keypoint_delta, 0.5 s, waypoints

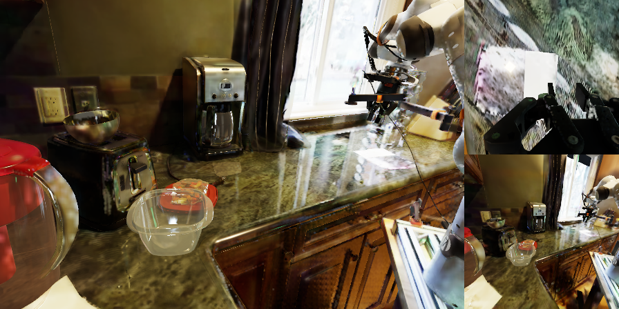R 619 262 1105, -25 96 -9, -38 -1 93, 36. Camera 409, 2 38 93, 100 -5 0

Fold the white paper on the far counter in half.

R499501499498501505502501496
